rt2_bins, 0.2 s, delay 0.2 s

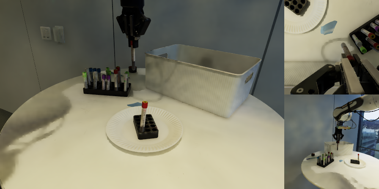R 542 -74 217, 3 -2 -100, 33 94 -1, 15. Camera -57 -355 346, 83 34 -44, 39 -92 3

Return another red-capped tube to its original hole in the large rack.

0 141 136 127 127 127 118 255
